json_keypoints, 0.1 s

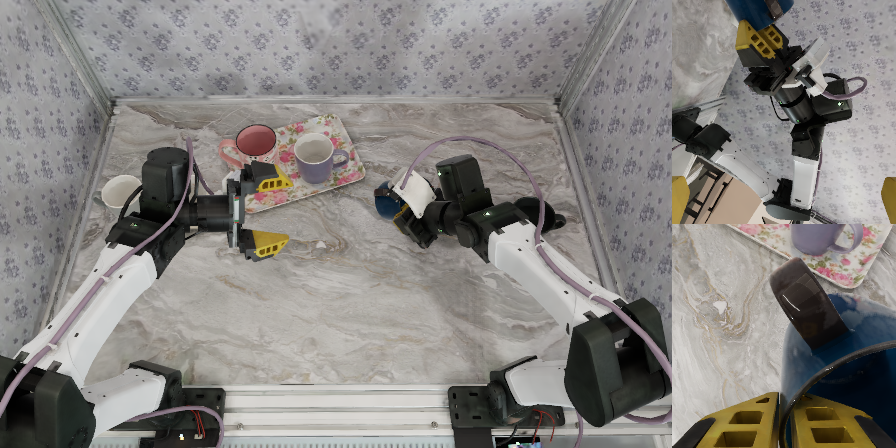R 315 -125 153, 47 51 -72, 79 -61 8, 5. L 247 81 282, 16 -96 -22, 50 -11 86, 93. Camera -162 -1 958, 50 0 -87, 0 -100 0
{"right": {"points": [258.7, -186.2, 239.6, 305.2, -117.1, 152.2, 324.8, -132.3, 154.2]}, "left": {"points": [228.8, 196.2, 307.6, 275.4, 74.1, 330.0, 219.5, 87.0, 233.0]}}

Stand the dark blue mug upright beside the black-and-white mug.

{"right": {"points": [265.2, -205.3, 232.5, 296.3, -164.7, 123.5, 312.6, -176.2, 125.7]}, "left": {"points": [230.0, 196.1, 307.9, 276.7, 73.8, 329.4, 219.8, 87.3, 232.7]}}
